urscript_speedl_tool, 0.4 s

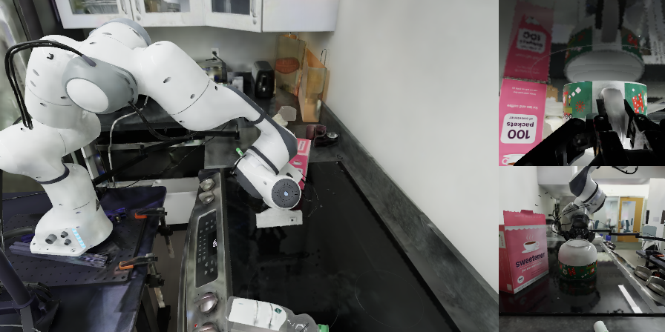R 62 628 819, -6 59 80, -100 1 -9, 19. Camera 686, 0 54 84, 100 0 0

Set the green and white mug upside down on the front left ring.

speedl(in_tool([-0.002, 0.000, -0.001, 0.00, 0.01, 0.00]), a=5)
rq_move(255)
